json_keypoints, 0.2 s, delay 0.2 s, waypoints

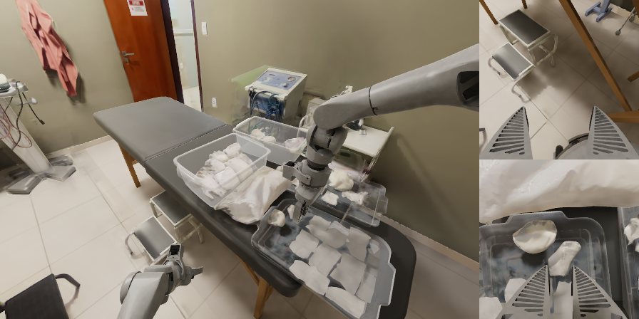R 498 -205 68, 1 -1 -100, 72 -70 1, 41. L 429 233 -200, 48 1 -88, 2 -100 1, 119. Base. Camera 53 25 648, 81 -1 -59, 0 -100 2
{"right": {"points": [497.7, -204.6, 188.4, 476.5, -183.9, 68.2, 520.3, -226.6, 68.7]}, "left": {"points": [370.6, 232.0, -94.7, 430.3, 163.1, -199.3, 426.9, 302.2, -200.2]}, "base": [0.0, 0.0, 0.000]}

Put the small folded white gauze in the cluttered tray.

{"right": {"points": [496.2, -208.6, 197.2, 475.9, -189.8, 76.9, 516.9, -230.2, 77.5]}, "left": {"points": [370.5, 232.0, -95.0, 430.2, 163.1, -199.6, 426.8, 302.2, -200.6]}, "base": [-0.1, -0.1, -0.001]}
